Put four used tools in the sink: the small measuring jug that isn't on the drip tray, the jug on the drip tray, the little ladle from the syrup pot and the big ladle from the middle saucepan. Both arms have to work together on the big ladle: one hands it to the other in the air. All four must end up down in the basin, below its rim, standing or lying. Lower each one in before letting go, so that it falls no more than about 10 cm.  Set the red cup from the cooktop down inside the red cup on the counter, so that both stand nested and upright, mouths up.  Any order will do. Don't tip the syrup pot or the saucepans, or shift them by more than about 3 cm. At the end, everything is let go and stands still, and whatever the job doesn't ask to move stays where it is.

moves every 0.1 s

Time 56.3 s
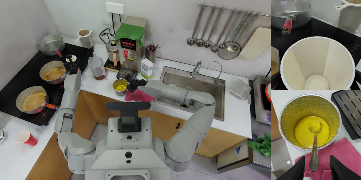C557 R485783447450574545568501573037e608729372 L361765505463535586592499540090e386763351

R494506502 L499499508
R495506501 L499499507
R496503500500499500494 L500498504501500500494
R498501499500499500494 L501498502501500500494
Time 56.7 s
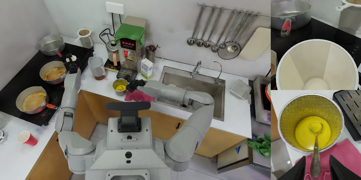C557 R484785447450574545568501573033e606730373 L360766507463535586592499540086e387762353

R499500500501500500489 L501498501501500500489
R499500500501500499489 L501499501500500500489
R499500500501500500489 L501499501500500500489
R499500500500500500489 L501498501500500500494
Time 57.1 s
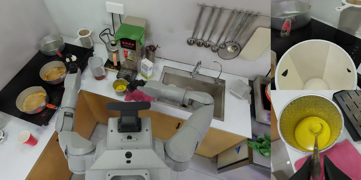C557 R484785448450574545568501573018e606730373 L360766508463534586592499540081e387762353

R499500500500500500491 L501498501500500500494
R499501499500500500493 L501499500500500500494
R499500499500500500494 L500499500500500500504
R500500500500500500495
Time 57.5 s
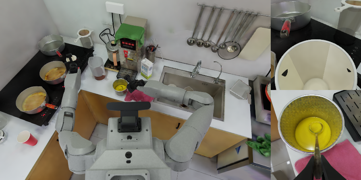C557 R484785448450574545568501573010e606730373 L360765508463534586592499540081e388762353

R501501500500500500495
R500500500500500500504
hold
hold
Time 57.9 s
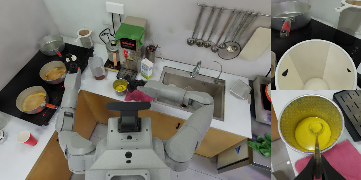C557 R484785448450574545568501573010e606730373 L360765508463534586592499540081e388762353

hold
R503484498 L501484500501500501500
R505469495501500501500 L502467501502499501500
R506452494 L503451502503499501500
R511443498503501502500 L501439503504498501500
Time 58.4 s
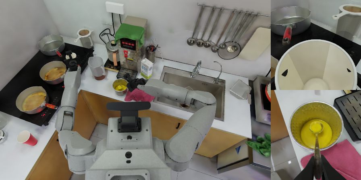C557 R484774445449573545567502574010e609727372 L362755508461533586591500541081e387760355

R516445497504500502500 L497438496504498501500
R520452493503500502500 L496443490503498501500
R530473493501500501500 L492460479502497501500e493502493
R535488493501499501500e530481478 L489474472502497501500e491508485
